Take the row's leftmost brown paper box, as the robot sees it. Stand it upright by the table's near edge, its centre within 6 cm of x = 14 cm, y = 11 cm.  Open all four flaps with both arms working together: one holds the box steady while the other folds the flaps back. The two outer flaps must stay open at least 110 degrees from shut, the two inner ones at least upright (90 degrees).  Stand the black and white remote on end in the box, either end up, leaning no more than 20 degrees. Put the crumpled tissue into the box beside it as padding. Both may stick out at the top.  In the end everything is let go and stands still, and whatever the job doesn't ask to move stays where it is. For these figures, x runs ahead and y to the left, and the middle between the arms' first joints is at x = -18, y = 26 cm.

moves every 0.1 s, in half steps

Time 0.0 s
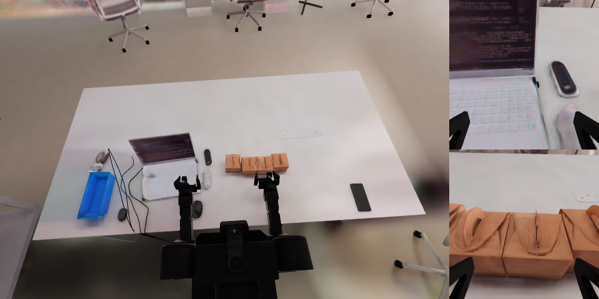C563 R554798365494535593600500507098e573798245 L441797359494535594600498506099e438797238

R494496504e500500506
R483490513500500504500e503500520
R458476530501496510500e506500542
R433460546503490514500e508498571
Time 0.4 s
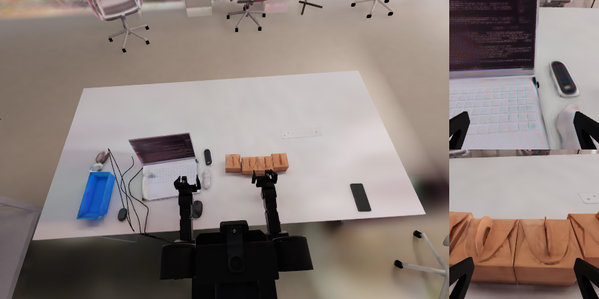C563 R549795368491534594600506508098e573798251 L441797359494535594600498506099e438797238

R419452554503488516500e513494589
R405452553497488518500e514488603
R387454550493484516500e514480617
R377452545491480514500e513470627
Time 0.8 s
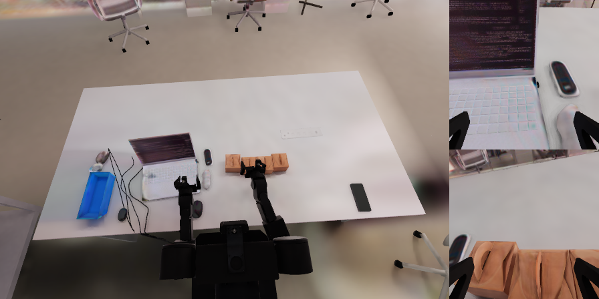C563 R528785378478534591596522515098e575795271 L441797359494535594600498506099e438797238

R380462534485480509500e513458631
R387472522482480503500e513446631
R395484512480480495500e513436629
R416500505477484489500e511426623
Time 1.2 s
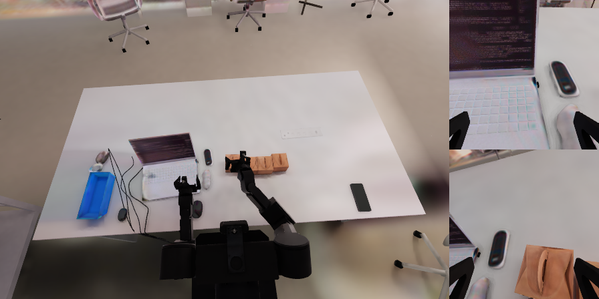C563 R505779381464546581592530523098e576784297 L441797359494535594600498506099e438797238

R438514499473488482500e510418615
R464524494473492475500e508412605
R488530495475498473500e509408593
R512536497478504469500e508408581
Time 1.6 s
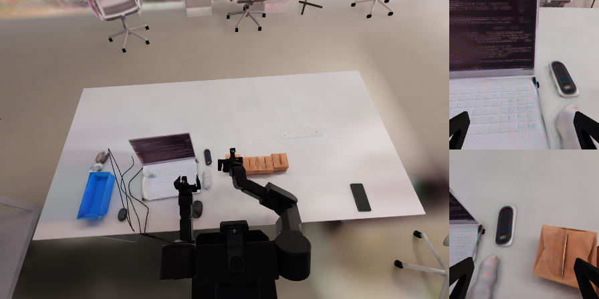C563 R497784378469567568595523521098e577767317 L441797359494535594600498506099e438797238

R534534500480508467500e506412568
R546530503482510469500e507418554
R556522507485514473500e508428542
R556516509489514477500e506440532
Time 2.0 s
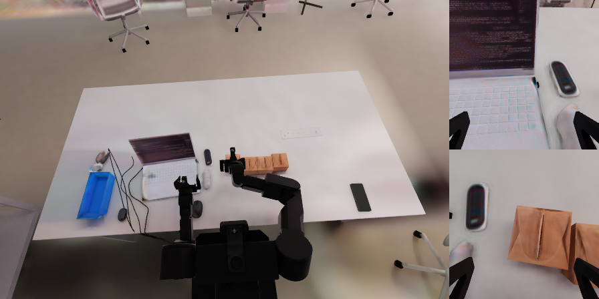C563 R505789377487580559599507512098e577752328 L441797359494535594600498506099e438797238

R546510509493510482500e505456522
R532508508497508488500e503474512
R520506507498504494500e502488504
R512504505
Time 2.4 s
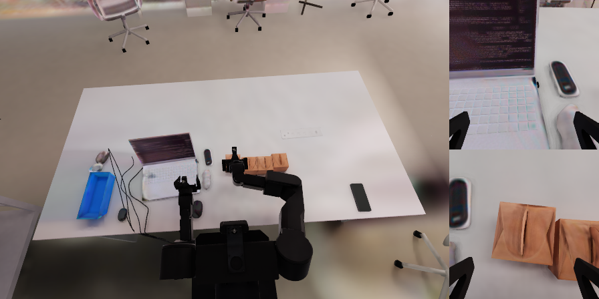C563 R508790377493582557600502509098e578747330 L441797359494535594600498506099e438797238

R512502507
R512502507
R512502507
R512502505
R510500505
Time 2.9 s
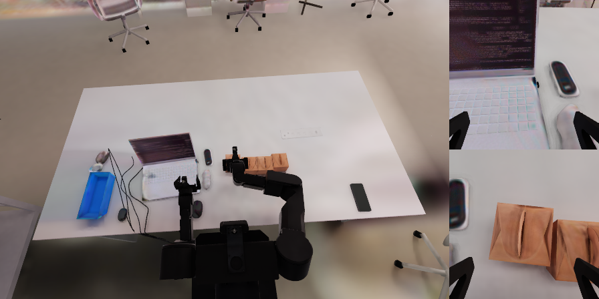C563 R509790378494582557600501508098e578747330 L441797359494535594600498506099e438797238

R506500502
hold
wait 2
R495522520500500500492
R488544539500500500492
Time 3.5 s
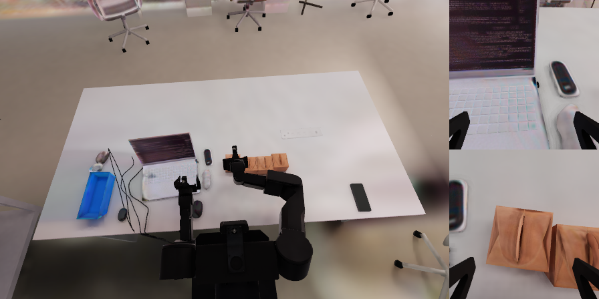C563 R510792381495581558600499510093e578747330 L441797359494535594600498506099e438797238

R496538530498506500485
R489542515496504502485
R485542523498500502485
R489546521496504502485
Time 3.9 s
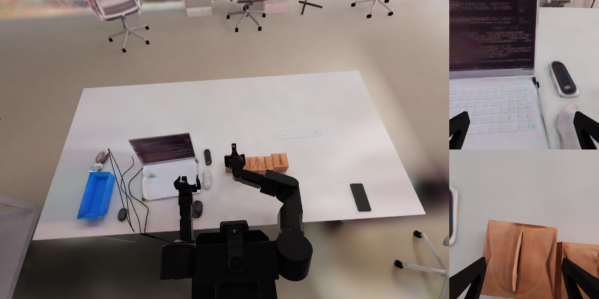C563 R509799388496581558600499509070e575750329 L441797359494535594600498506099e438797238

R493538514496504502485
R492522504498502504485
R492510498498500504485
R488506493498498504485
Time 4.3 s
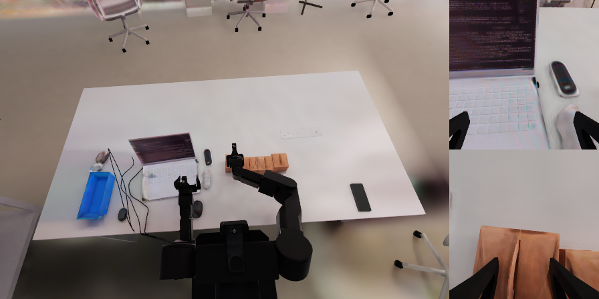C563 R509802390496581558600499508046e574752329 L441797359494535594600498506099e438797238

R488504493500500502485
R490504493498500502485
R488504493498500502485
R490502495500500502485
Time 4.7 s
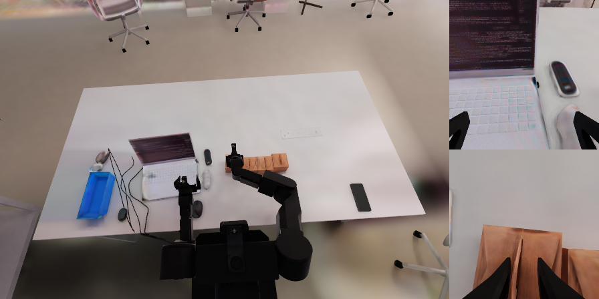C563 R508802389496582558600499508023e573753329 L441797359494535594600498506099e438797238

R494502496500500502485
R498502496500500500488
R498500500500500500491
R498498500500500500494
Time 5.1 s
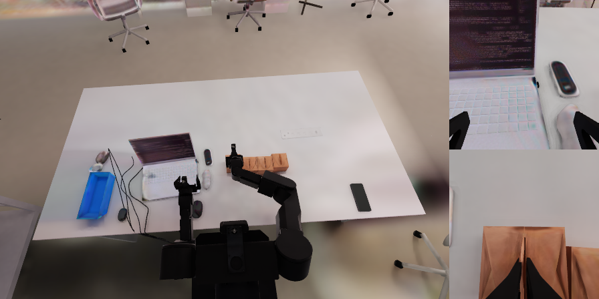C563 R508803389496582557600500508004e573753328 L441797359494535594600498506099e438797238

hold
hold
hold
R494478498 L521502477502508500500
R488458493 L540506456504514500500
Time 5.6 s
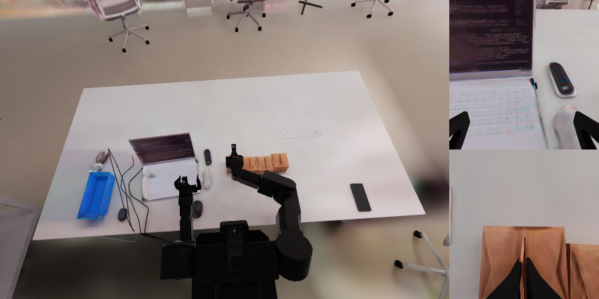C563 R508802388497583556600500506004e573753329 L443797357497533594600499504099e438797236

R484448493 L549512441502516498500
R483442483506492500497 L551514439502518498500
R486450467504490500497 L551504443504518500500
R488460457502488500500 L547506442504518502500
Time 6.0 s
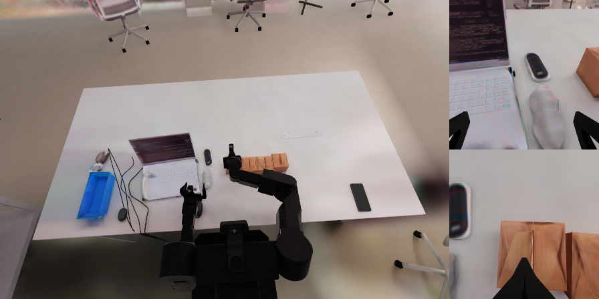C563 R504794382494583556600501509000e573749331 L453799346508530595600498492099e438795225

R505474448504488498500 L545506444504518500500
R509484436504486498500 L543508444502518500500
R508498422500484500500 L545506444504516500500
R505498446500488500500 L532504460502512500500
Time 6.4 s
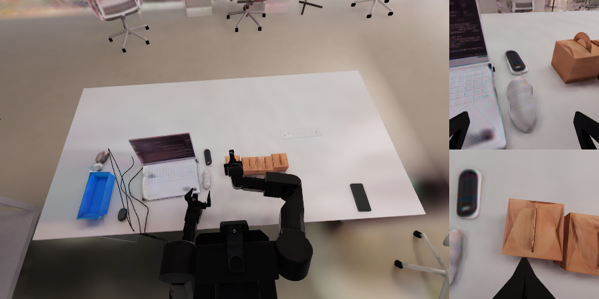C563 R505790373490581557599501515000e577747331 L461800338518527595598498482099e437793216

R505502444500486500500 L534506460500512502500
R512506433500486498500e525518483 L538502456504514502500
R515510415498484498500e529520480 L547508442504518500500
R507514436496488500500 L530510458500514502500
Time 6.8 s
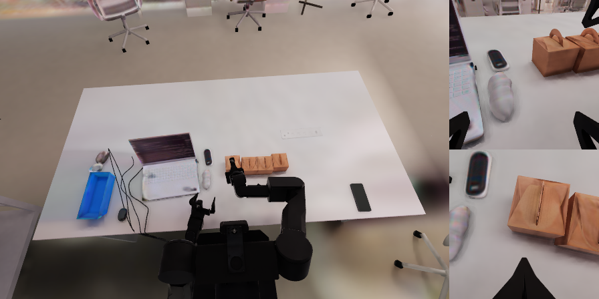C563 R506790360485581556597501525000e582749328 L469801329527525593596498472099e436790210

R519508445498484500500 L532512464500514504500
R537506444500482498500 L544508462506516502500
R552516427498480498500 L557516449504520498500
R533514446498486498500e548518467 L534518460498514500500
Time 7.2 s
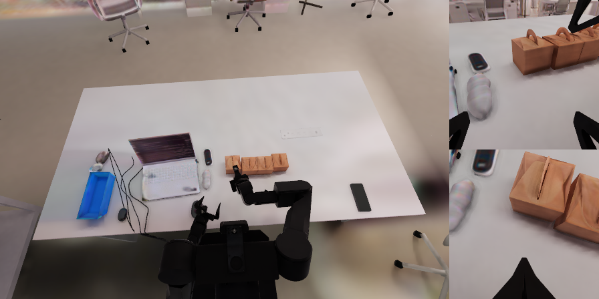C563 R512791350480581555594500535000e591750323 L477802323537520591593499463099e435788206

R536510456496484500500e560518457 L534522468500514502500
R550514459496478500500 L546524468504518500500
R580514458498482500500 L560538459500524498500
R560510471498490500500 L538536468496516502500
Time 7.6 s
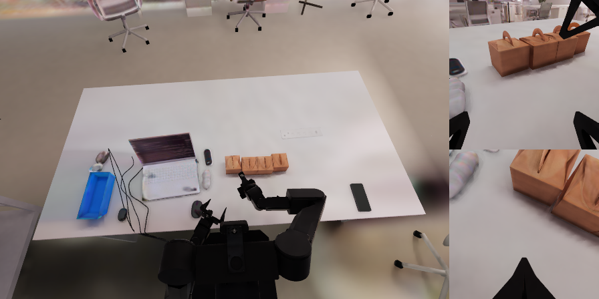C563 R521795342473582551588499548000e605751314 L486804318548516586588499452099e433787206

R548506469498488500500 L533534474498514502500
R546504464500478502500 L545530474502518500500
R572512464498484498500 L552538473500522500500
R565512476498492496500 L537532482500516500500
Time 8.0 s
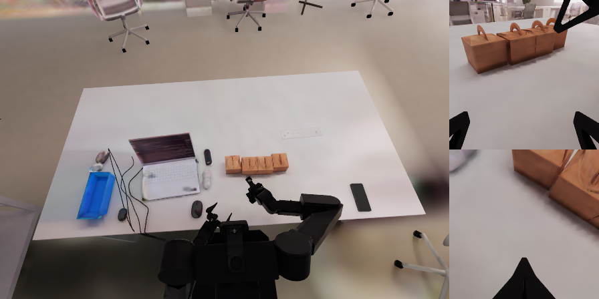C563 R530797336466582547581499559000e618747305 L495809313557514581582499442099e433788207

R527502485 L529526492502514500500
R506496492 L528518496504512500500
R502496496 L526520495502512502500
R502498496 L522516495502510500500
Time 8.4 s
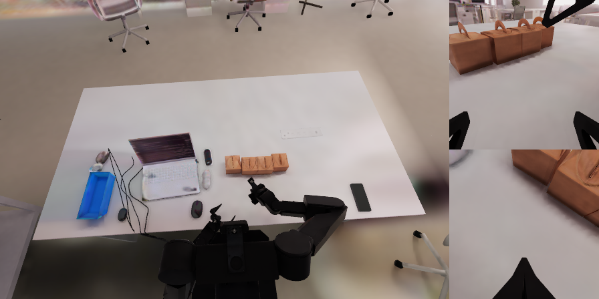C563 R532797335466582546580499560000e620746303 L500811311563512577577499437099e432789209

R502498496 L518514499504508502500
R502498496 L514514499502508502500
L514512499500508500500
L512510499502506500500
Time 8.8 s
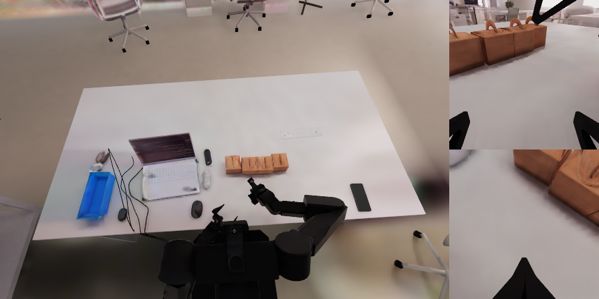C563 R531796335465582546580500561000e621746303 L503813311566510574575499433099e432789211

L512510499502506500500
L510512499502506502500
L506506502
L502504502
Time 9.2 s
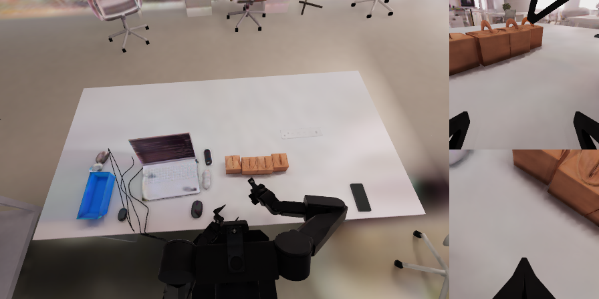C563 R532796335466582546580500560000e621745302 L505814310568510573573499432099e432790212

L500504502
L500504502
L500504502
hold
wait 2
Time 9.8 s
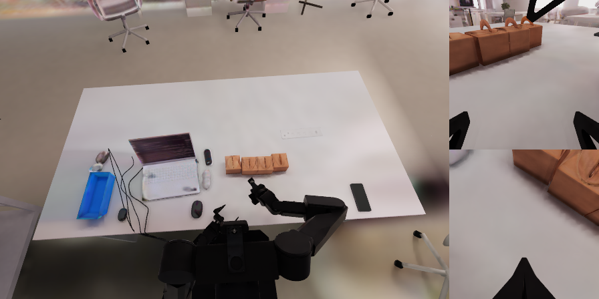C563 R532796335466582546580500560000e620746303 L505814310568510572573500431099e432790212

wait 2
R485496525500510500540
R469492550500520500540
R453488560504516502540
R456482570506518502532
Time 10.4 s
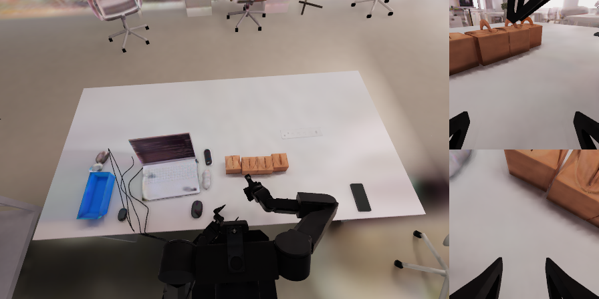C563 R527796341470583547586502551047e613750308 L505814310568510572573500431099e432790213

R468484578504524500519
R464486572506520500509
R458484572506518500500
R464486572502524498500
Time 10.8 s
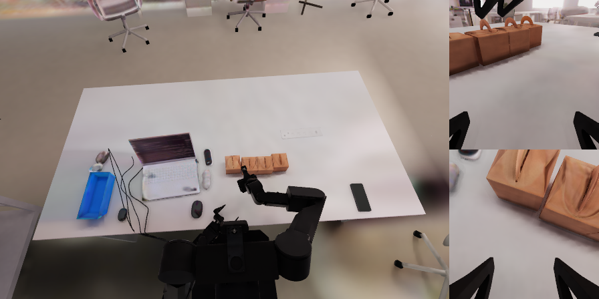C563 R522795352478583551593501537058e602751316 L505814310568510572573500431099e432790213

R466484572504522498500
R460482572506520498500
R468486570504522498500
R464484568504520498500
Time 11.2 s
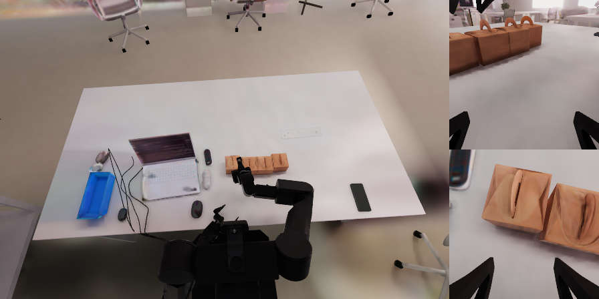C563 R516793362486583554597501525058e591751323 L505814310568510572573500431099e432790213

R478486545504512500500
R484488539504510498500
R486490537502512498500
R480486541504510498500
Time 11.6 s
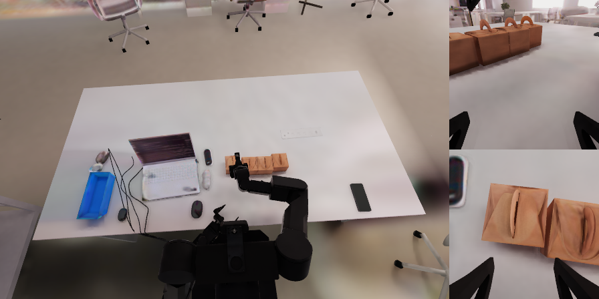C563 R512792370491583555599500516058e584750326 L505814310568510572573500431099e432790213

R478486533504508500500
R486488527502508500500
R489488525502506500500
R487486525504506500500e478506505
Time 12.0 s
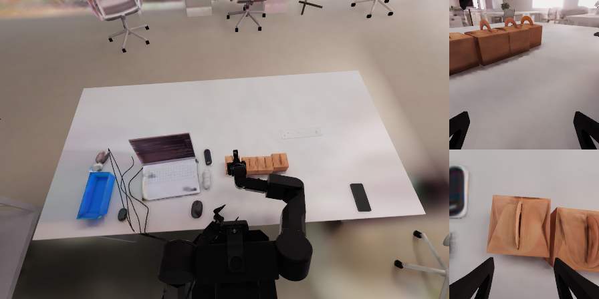C563 R511791373494582556599500511058e580750328 L505814310568510572573500431099e432790213

R487488525502506500500e476508503
R485494521500506500500
R489502511
R494498508
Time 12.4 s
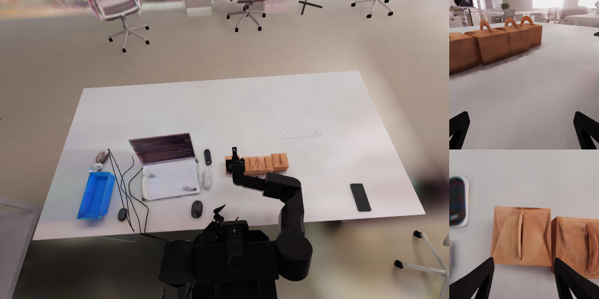C563 R509790376495582557600500509058e578751328 L505814310568510572573500431099e432790213

R496498506
R494498504
R496496506
R494496506
R494500502
R496498502
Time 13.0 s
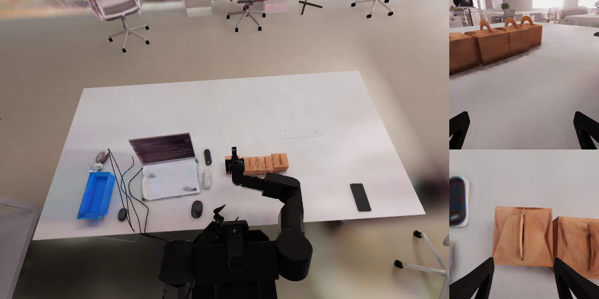C563 R508790376495582557600500508058e577751329 L505814310568510572573500431099e432790213

hold
hold
hold
hold
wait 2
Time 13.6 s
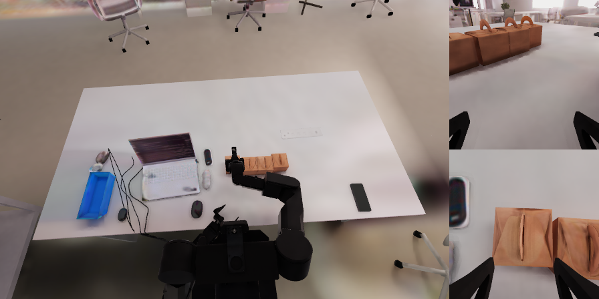C563 R508790377495582557600500508058e577751329 L505814310568510572573500431099e432790213

hold
hold
R497522516502502500492
R496538528502502500492
R501548522496504500485
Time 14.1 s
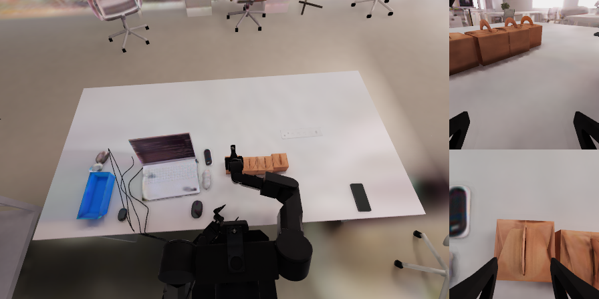C563 R507792382495580560600499509049e575752328 L505814310568510572573500431099e432790213

R505552510492502500485
R503540512496502502485
R501532510498502502492
R500532504
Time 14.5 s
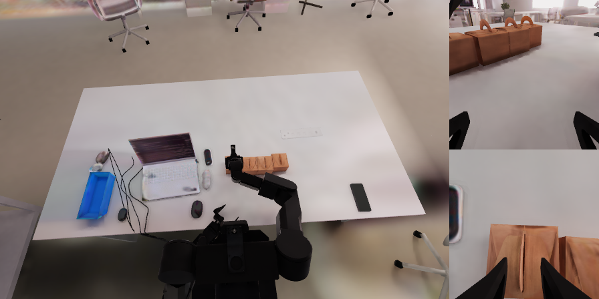C563 R507797385495580559600499509032e574755327 L505814310568510572573500431099e432790213

R502530502
R502522498
R502522496
R498522498
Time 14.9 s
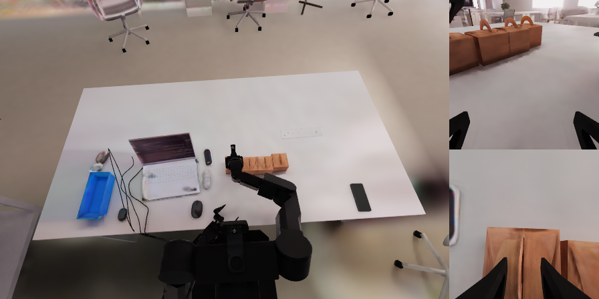C563 R508799386496580559600499508032e573757326 L505814310568510572573500431099e432790213

R498524500
R500524500
R502520496
R502516494
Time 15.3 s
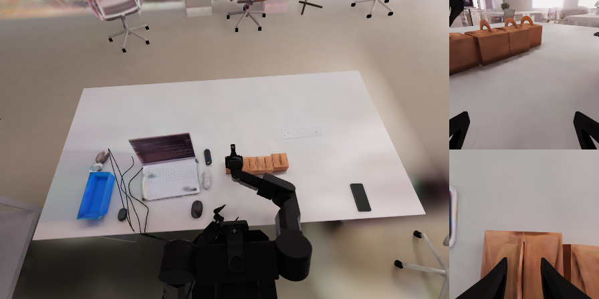C563 R508801388496581559600499508032e573757326 L505814310568510572573500431099e432790213

R500514492496502502492
R500512492496502502492
R498512492496500502485
R498512492496500502485
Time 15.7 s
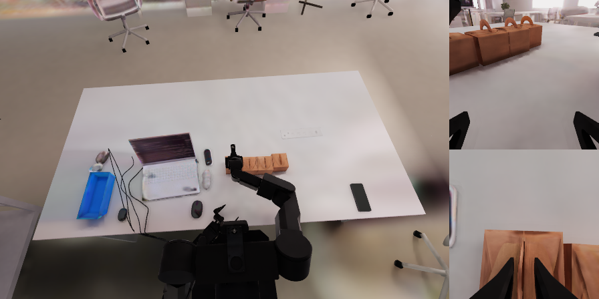C563 R508802387496581558600500508015e573758326 L505814310568510572573500431099e432790213

R500510492498500500488
R500504496498500500492
R498502498500500500494
hold
